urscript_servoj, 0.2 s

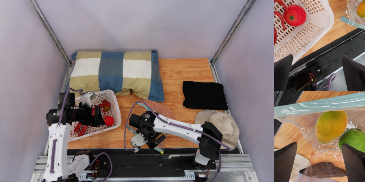R joints 65 101 80 -76 -2 -63, 141 -69 106, -7 -10 -99, 78 61 -12, 80. L joints 6 60 67 -75 33 14, 186 241 214, 36 -51 -78, -32 -85 41, 83. Camera -87 32 985, 50 0 -87, -1 -100 -1
servoj([1.1388, 1.7545, 1.3923, -1.3295, -0.0267, -1.1017]) # right
rq_move(35) # right
servoj([0.1101, 1.0528, 1.1614, -1.3054, 0.5811, 0.2457]) # left
rq_move(25) # left

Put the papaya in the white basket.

servoj([1.0919, 1.7835, 1.3134, -1.1797, -0.0147, -1.1656]) # right
rq_move(31) # right
rq_move(24) # left
